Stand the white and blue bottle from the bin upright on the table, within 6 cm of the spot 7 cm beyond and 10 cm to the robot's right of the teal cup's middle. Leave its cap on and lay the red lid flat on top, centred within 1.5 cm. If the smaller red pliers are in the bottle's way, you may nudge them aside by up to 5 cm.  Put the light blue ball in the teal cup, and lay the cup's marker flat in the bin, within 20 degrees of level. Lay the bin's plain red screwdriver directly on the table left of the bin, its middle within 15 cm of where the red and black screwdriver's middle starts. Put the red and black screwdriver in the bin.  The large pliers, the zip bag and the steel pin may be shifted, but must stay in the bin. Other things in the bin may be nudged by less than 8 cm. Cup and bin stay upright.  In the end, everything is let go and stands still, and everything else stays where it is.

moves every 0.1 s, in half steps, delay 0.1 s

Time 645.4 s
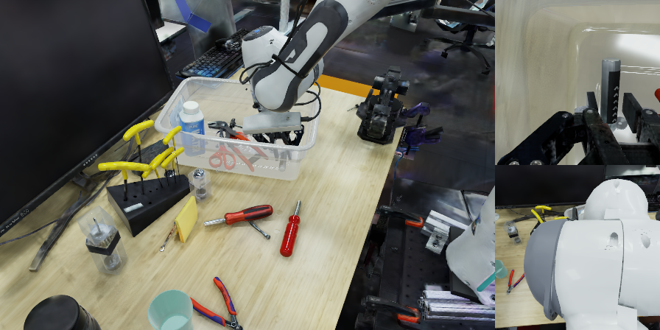C542 R526671450522597495404523518031e578525396

R500490500
R500492498
R501496496
R503498497
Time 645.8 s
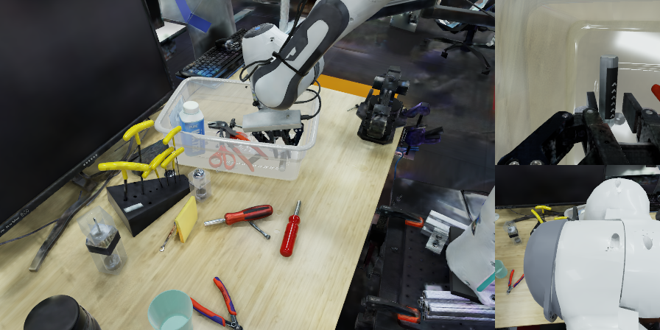C542 R525670450521598496404522518031e578525396

R505500497
R505500497
R505500497
R505500497
hold
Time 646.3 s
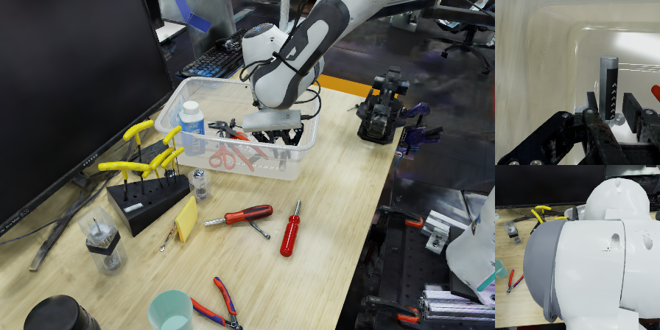C542 R526670450522598496404522518031e579525396

hold
hold
R496474501
R489452502
R484424517500494500500
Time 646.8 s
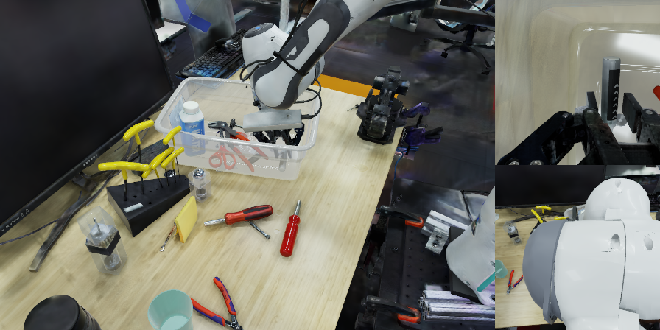C542 R526668450522597495404523518031e580524395

R481406530502488500500
R485420548501464502500
R494442560501444504500
R507470576501428504508
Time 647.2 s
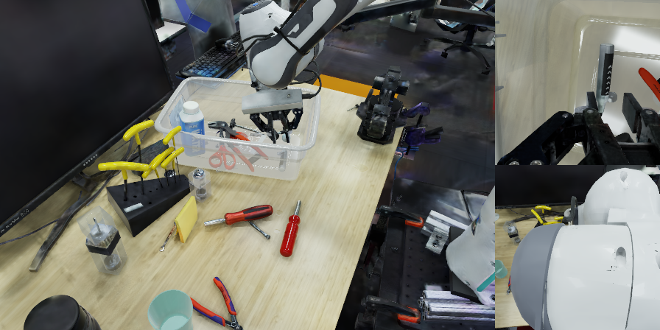C542 R523655453520598498402520505031e584520393

R515490586501422502508
R510500587501426504505
R503502583503432505500
R496504569503444505500
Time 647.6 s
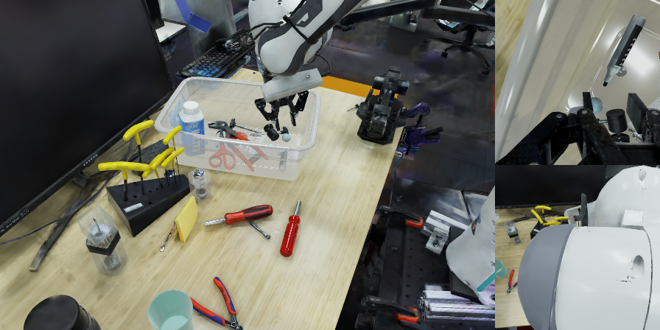C542 R528653464518598503406518470039e587519394

R491506557505454503500
R484508541505470503500
R482510531506482501500
R482510525506488501500
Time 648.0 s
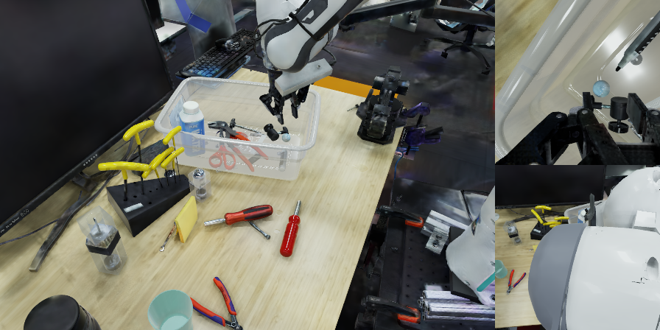C542 R529652468516599506412517455039e588519395

R482510523506492501500
R482512523506494501500
R484512523506496501500
R487512520
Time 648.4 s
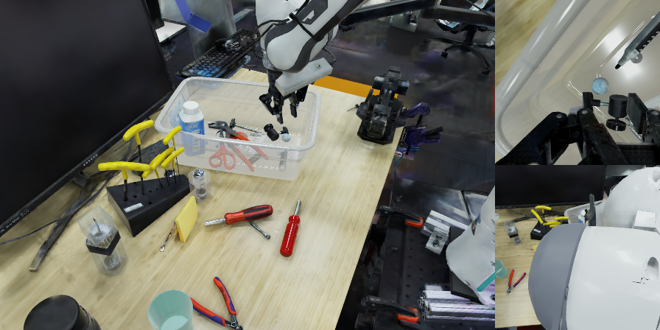C542 R528652469516599507414517453039e587520396

R490512514
R494510509
R495504505
hold
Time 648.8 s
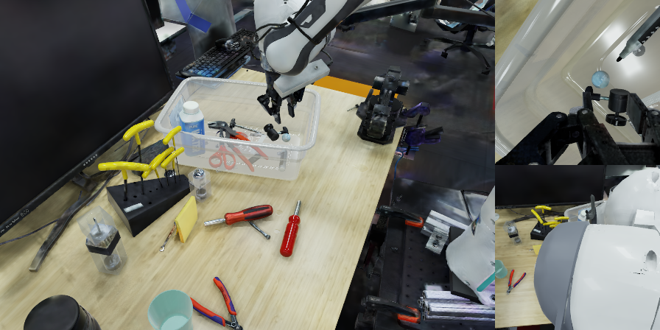C542 R527654471515598509414518452039e586521397

hold
R500496498
R503498497
R503498497
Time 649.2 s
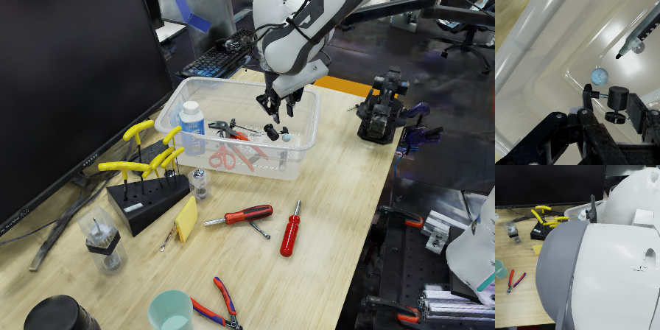C542 R526654471515598509414517452039e586521397

R503498497
R503498497
R503498497
R503498497
R503498497
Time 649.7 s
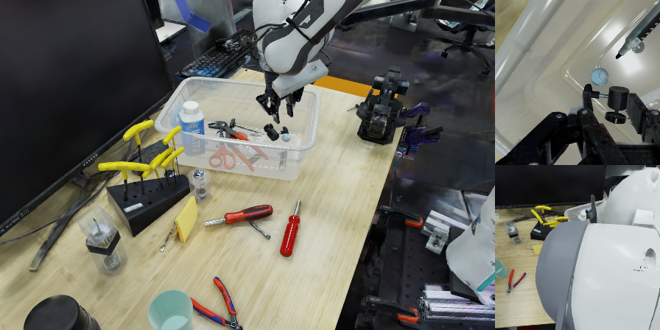C542 R526654471515598509414517453039e586521397

R508518494
R514538493
R516560493
R515574497
R514574503
R513568507
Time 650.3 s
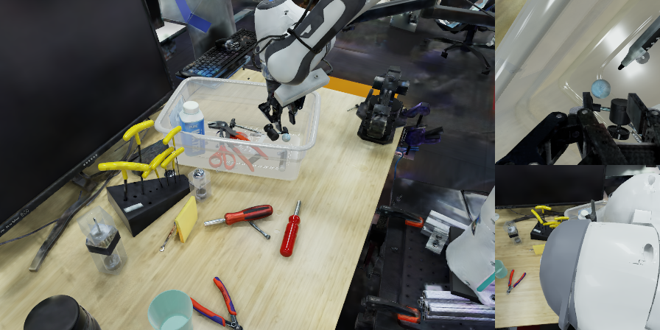C542 R528662470516598508414518453039e584523399

R510556511
R507548512
R507540512
R506534512
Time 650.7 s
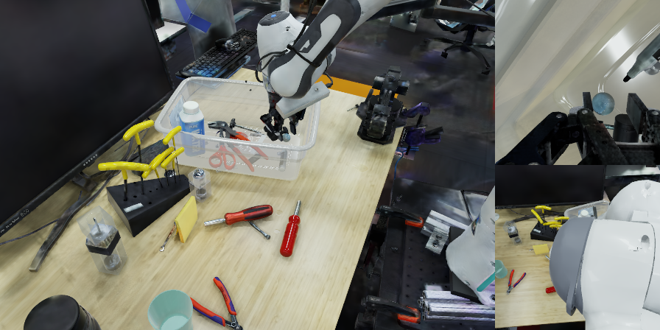C542 R529669470516598507414517453039e582526402

R506524512
R504516511
R504510511
R501506513
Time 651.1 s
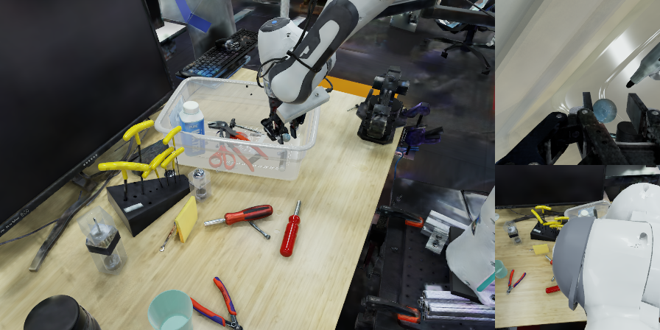C542 R530671470516598508414517453039e581527403

R501506513
R502506509
R501506506500498500460
R500504502500498500460
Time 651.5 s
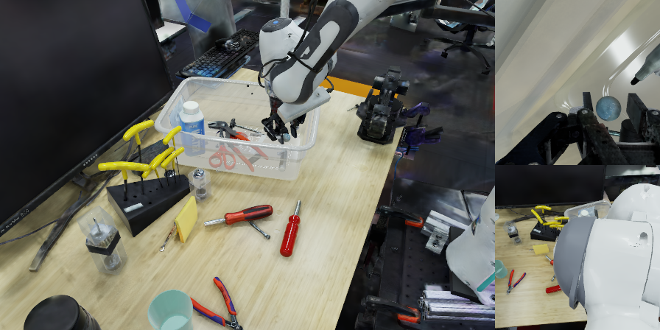C542 R530672471515598508413517453035e581528403

R498502500500498500465
R498500500500498500475
R498500500500498500476
R498500500500498500476
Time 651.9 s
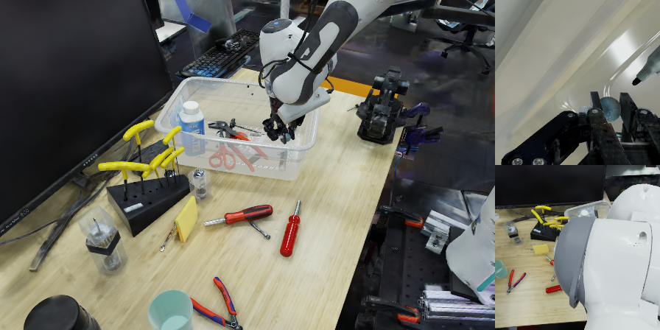C542 R530672471515598509414517453024e581528403

hold
hold
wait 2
R496474499
R493448496
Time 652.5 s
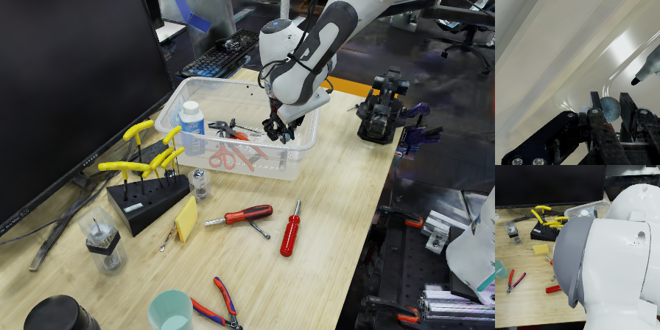C542 R530672471515598509414517452024e581527403

R486402490
R486360482
R484322474
R482302465
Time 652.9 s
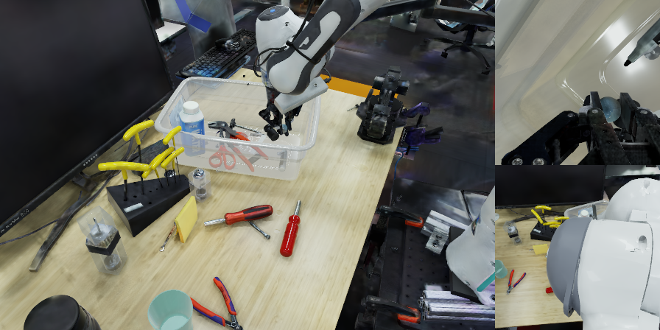C542 R526659473515598511414518452024e584523398

R471310432494502501490
R463326403494502501490
R453380359491502502490
R447426331491504504490
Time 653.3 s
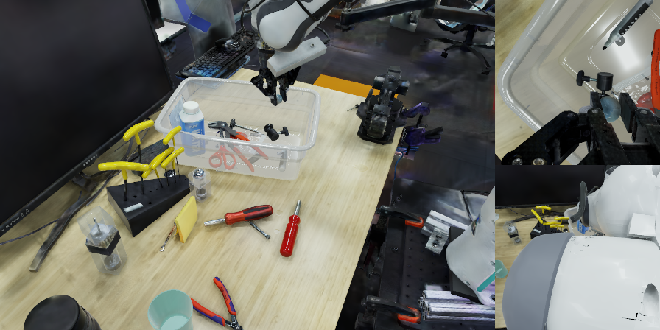C542 R519633464513599511415517451024e591515388

R445468313491506504490
R451490306491506504490
R455496307493508503490
R458492309495508505490
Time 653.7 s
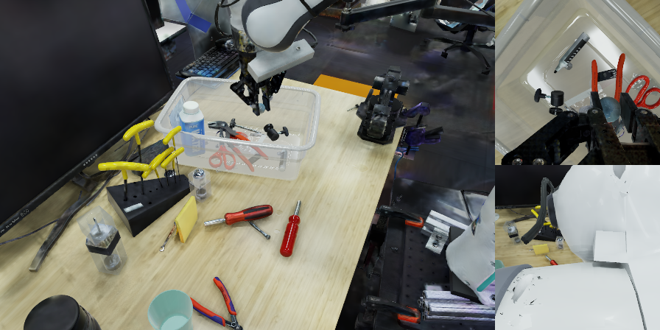C542 R507630438511599507415513449024e594512380

R458488313495510505490
R455486317494510507490
R454488319494510507490
R451490322496508507490
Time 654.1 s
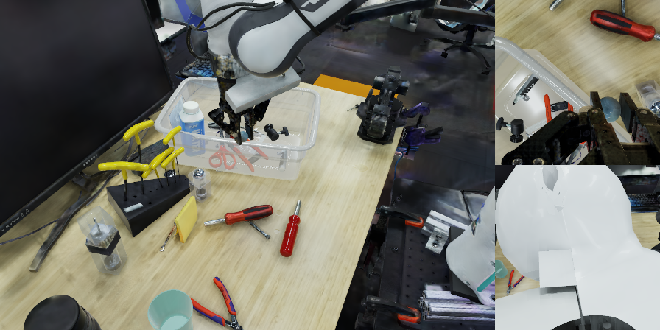C542 R497630411508600505414509450024e594511374

R451492322496508507490
R449492324496508507490
R447494325494510507490
R442496326494510507490
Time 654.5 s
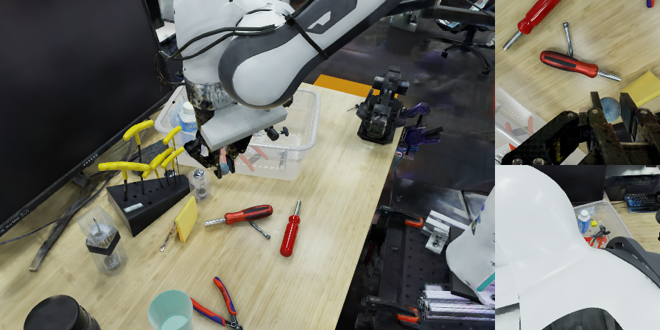C542 R488629384504600504414506449024e592511369

R435506329495510505490
R432518328493508504490
R431538332495508503490
R430556336495508503490
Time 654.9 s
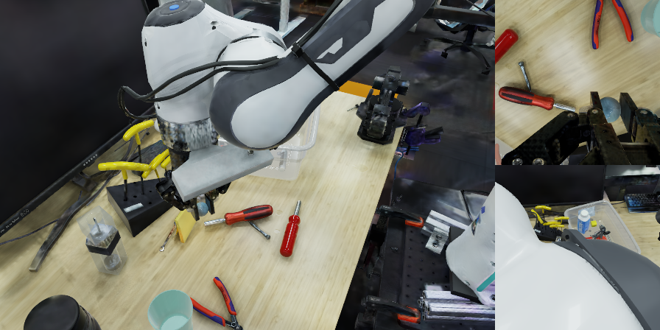C542 R479630358501600501413501450024e587513366

R437572356498508501490
R444580372498508500490
R455574403498508500490
R462564427499508498490
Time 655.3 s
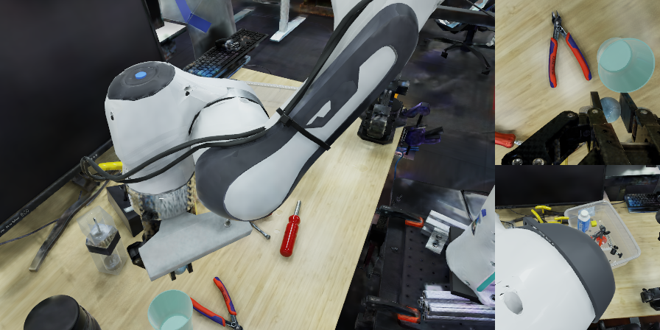C542 R472641337500600500413500451024e576519363

R473538459500506500490
R480516479500506500490
R487500493500506500490
R493492496500506500490
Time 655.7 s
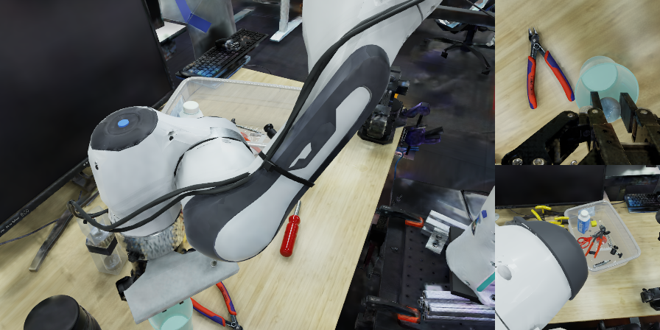C542 R469647332500600500413500451024e570523362

R497492497502506500490
R499494498502506500490
R500496498
R503496497
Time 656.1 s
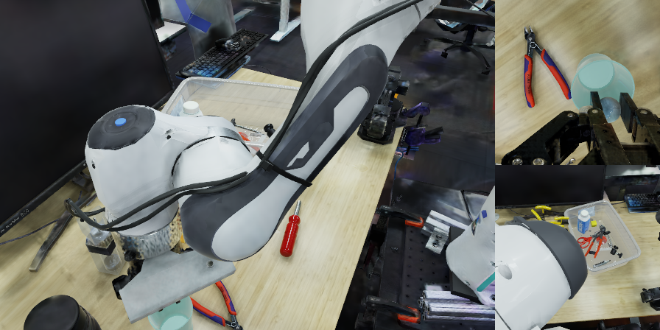C542 R468646332499600500412499452024e570524362

R503498497
R505498497
hold
hold
